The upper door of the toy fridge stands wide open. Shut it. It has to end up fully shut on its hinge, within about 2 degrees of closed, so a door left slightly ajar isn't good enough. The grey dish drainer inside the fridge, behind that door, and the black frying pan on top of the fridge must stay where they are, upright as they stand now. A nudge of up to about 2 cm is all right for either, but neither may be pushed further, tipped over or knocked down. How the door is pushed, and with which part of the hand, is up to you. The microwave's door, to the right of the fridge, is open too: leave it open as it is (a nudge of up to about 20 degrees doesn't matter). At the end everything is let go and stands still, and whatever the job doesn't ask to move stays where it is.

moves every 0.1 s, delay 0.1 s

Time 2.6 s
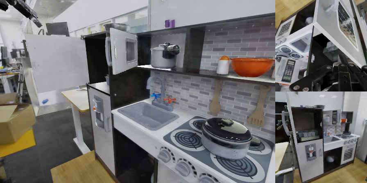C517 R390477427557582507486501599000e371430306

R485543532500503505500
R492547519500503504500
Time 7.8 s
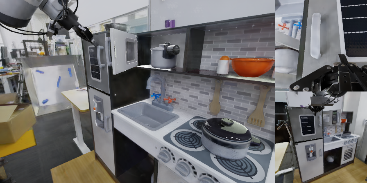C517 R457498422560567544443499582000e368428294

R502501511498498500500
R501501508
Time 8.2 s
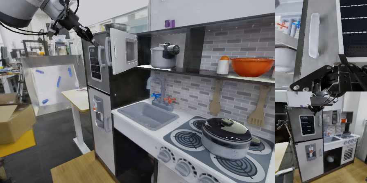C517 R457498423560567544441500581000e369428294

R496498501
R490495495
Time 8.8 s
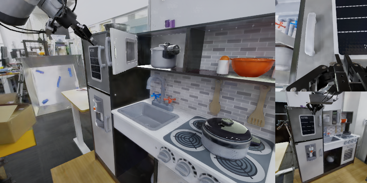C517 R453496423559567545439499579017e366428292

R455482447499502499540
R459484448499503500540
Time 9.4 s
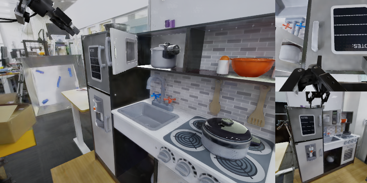C517 R438487411560566545440501580076e352432276

R494506482499501502510
R495506485
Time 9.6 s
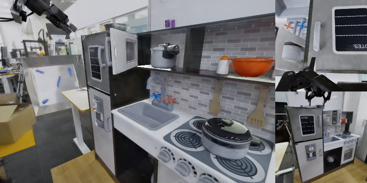C517 R438487410561566545440501580090e351432275

R495506486
R494505487
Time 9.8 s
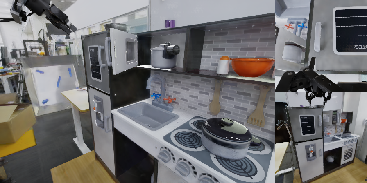C517 R438488409561566544440501580090e351432274

R494504488
R495502491
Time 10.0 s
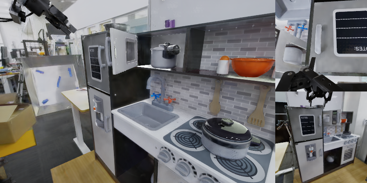C517 R437488408560567544440501580090e351433273

R497500494
R499500498
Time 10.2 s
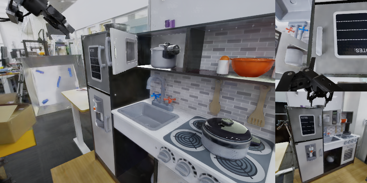C517 R436489406560567544440501580090e350433272

hold
R502500502
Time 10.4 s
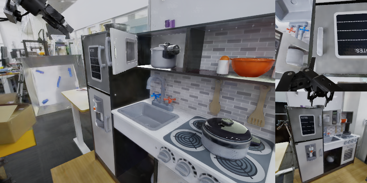C517 R436489405560567544440501580090e350434271

R502500503
R502500503
R501500503
R501500503
R501500503
R501500503
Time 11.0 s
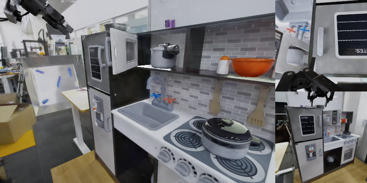C517 R436489405560567544440501580090e350434271

R501499503
R501498503
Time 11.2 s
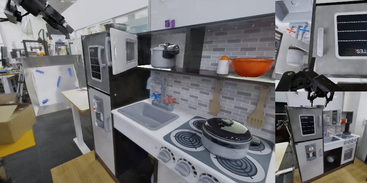C517 R436489405560567544440501580090e350433271

R501498502
hold
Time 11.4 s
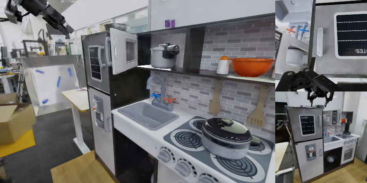C517 R436489406559567544440501580090e350433271

hold
hold
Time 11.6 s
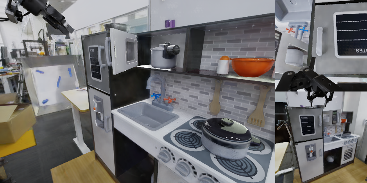C517 R436489406559567544440500580090e350433272

hold
hold
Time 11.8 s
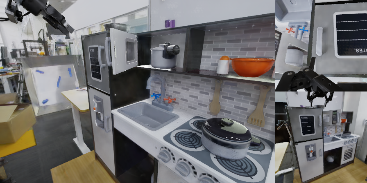C517 R436489406559567544440500580090e350433272

hold
hold
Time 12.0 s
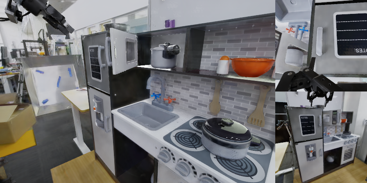C517 R436489406559567544440500580090e350433272

hold
hold
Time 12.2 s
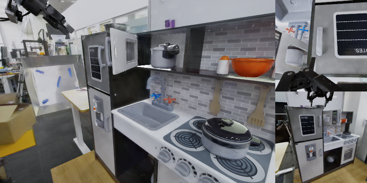C517 R436489406559567544440500580090e350433272

hold
hold
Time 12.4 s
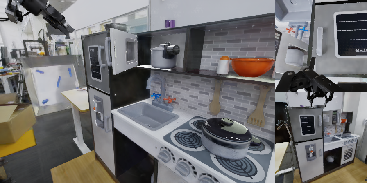C517 R436489406559567544440501580090e350433272

hold
hold
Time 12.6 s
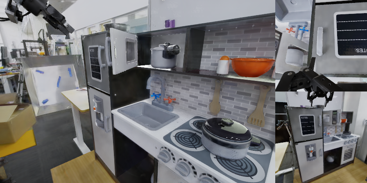C517 R436489406559567544440501580090e350433272

done
